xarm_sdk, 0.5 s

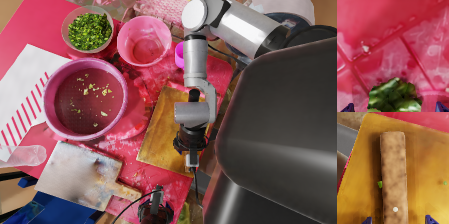R 116 25 44, -20 46 -87, 91 41 0, 45. L 149 253 15, 8 -30 -95, -97 -24 0, 69. Camera 192 45 841, 8 -19 -98, -92 -40 0
right.set_servo_cartesian([116.2, 24.7, 43.9, 179.8, -29.8, 114.0])
right.set_gripper_position(370)
left.set_servo_cartesian([149.2, 252.8, 14.8, -179.9, -17.9, -76.0])
left.set_gripper_position(571)

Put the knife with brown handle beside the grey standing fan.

right.set_servo_cartesian([114.5, 26.5, 40.8, 180.2, -30.1, 113.9])
right.set_gripper_position(0)
left.set_servo_cartesian([168.6, 225.7, 70.2, -187.4, -20.1, -61.2])
left.set_gripper_position(781)
